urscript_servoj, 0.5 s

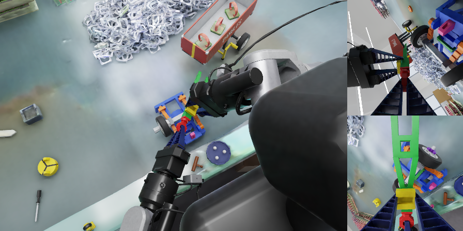R joints -41 -44 40 -134 -43 87 39, 334 -43 177, 39 30 -87, -71 -50 -49, 33. L joints 15 39 -35 -123 -44 -7 154, 290 16 176, 63 -76 -16, 32 45 -83, 9. Camera 92 151 918, 31 -17 -94, -48 -88 0
servoj([-0.7219, -0.7654, 0.7016, -2.3468, -0.7579, 1.5244, 0.6787]) # right
rq_move(174) # right
servoj([0.2696, 0.6861, -0.6123, -2.1469, -0.7746, -0.1279, 2.6949]) # left
rq_move(233) # left

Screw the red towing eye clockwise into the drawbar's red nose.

servoj([-0.7234, -0.7668, 0.6987, -2.3449, -0.7571, 1.5258, 0.6778]) # right
rq_move(255) # right
servoj([0.2759, 0.6852, -0.6109, -2.1510, -0.7777, -0.1291, 2.6950]) # left
rq_move(199) # left
